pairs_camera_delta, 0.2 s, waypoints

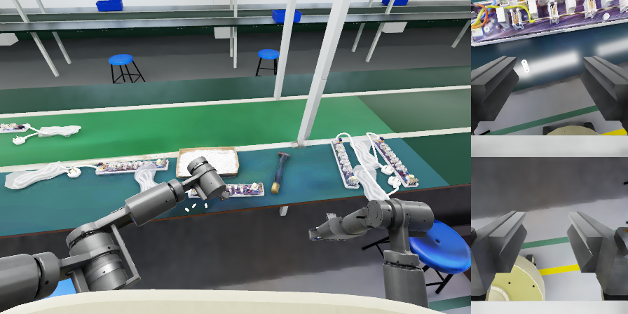R 296 275 769, -1 46 89, 100 2 0, 38. L -89 162 903, 3 41 91, 99 9 -8, 59. Base. Camera 833, 1 -71 -70

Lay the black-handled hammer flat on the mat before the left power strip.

R: position x=+0 y=+0 z=+0 grip=-1 | L: rotation rx=+0.0 ry=-0.1 rz=+0.0 grip=+1 | base forward=+9 left=-4 turn_left=-0.4
